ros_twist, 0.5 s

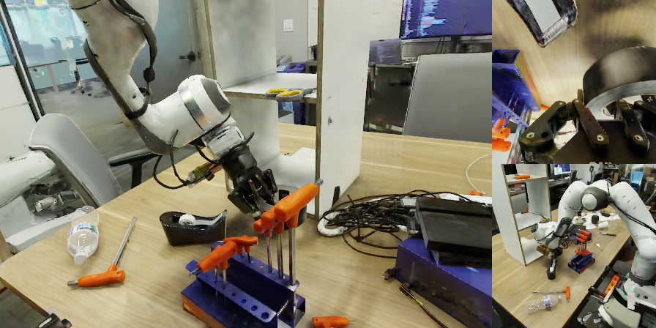R 622 -29 76, -4 -57 -82, 100 -7 0, 32. Camera 123 -337 473, 74 53 -41, 56 -83 -8

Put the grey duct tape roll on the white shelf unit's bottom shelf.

twist: {linear: {x: 0.000, y: 0.000, z: -0.002}, angular: {x: 0.00, y: 0.00, z: 0.00}}
gripper: {position: 0.000}
